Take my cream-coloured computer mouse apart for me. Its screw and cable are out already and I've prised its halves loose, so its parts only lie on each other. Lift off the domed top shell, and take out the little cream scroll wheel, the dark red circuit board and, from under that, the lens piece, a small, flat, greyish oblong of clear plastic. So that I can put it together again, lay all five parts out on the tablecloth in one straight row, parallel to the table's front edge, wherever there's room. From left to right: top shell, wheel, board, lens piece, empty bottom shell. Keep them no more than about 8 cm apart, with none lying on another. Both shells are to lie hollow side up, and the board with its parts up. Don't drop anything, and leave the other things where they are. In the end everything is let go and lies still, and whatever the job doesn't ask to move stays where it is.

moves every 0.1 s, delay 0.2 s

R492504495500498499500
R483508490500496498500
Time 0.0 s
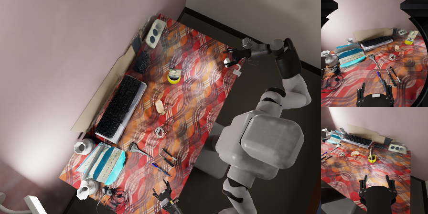C579 R591744370419559506507500600071e688736308 L493777187450559563579502562070e607749157

R472512482501493498500e503489514
R466515478501491497500e502488520
R459521470500488495500
R452523468501487495500
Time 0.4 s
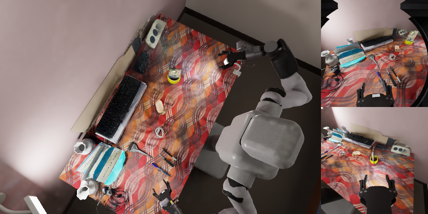C579 R583747366420560502501499600071e688735312 L493777187450559563579502562070e607749157

R448523465501486495500
R447523464501486495500
R446522463501485495500
R447523464501485495500
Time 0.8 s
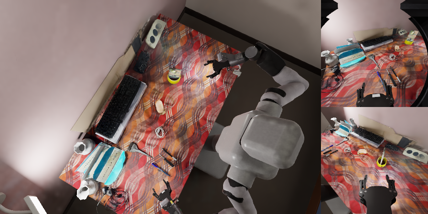C579 R564757354426566489485499599071e683732327 L493777187450559563579502562070e607749157

R447523466502485495500
R447522468503485495500
R448521472507480493500
R445522474510476492500e411526527
